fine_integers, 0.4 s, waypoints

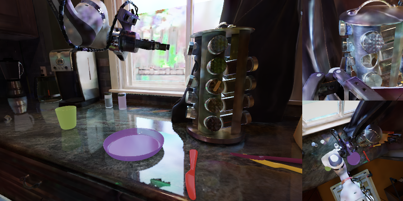R 536 -197 305, 21 -96 -19, -98 -19 -10, 75. Camera -36 -393 252, 88 41 -23, 42 -91 -3
53649,-19708,30469,14774,-13138,13149,7455

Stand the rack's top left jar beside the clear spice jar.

52321,-21465,30599,15741,-11428,13411,7389
